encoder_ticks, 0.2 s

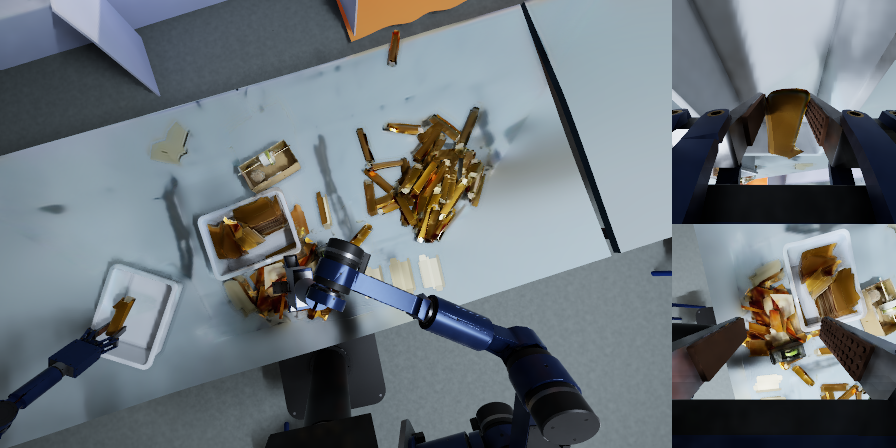R joints 28 68 -57 126 81 -29, 448 -1 347, 4 33 -94, 99 -10 1, 71. L joints 41 -25 -103 33 -40 63, 393 629 116, 32 -19 -93, 51 86 0, 39. Camera 515 -140 1133, 7 -2 -100, -20 -98 0
2362,2823,1404,3485,2969,1720,71,2514,1766,879,2424,1592,2765,39

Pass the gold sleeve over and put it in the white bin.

2312,2813,1431,3481,2971,1609,72,2514,1766,879,2424,1592,2765,0
